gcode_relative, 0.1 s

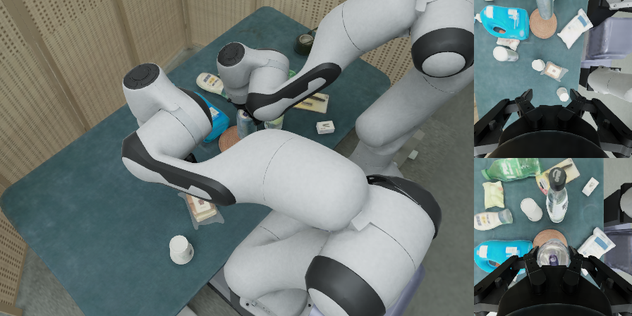R 367 -68 171, 1 -25 -97, -100 0 -1, 63. L 325 247 303, -3 -7 -100, -100 -7 3, 85. Camera -111 491 1121, 35 -38 -86, -72 -70 1

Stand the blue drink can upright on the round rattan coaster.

T1 G91 G1 X0.0 Y0.0 Z-12.1 A0.0 B0.2 C3.6 S22.9
T2 G91 G1 X2.4 Y-2.6 Z-1.2 A-2.7 B1.6 C2.8 S85.0
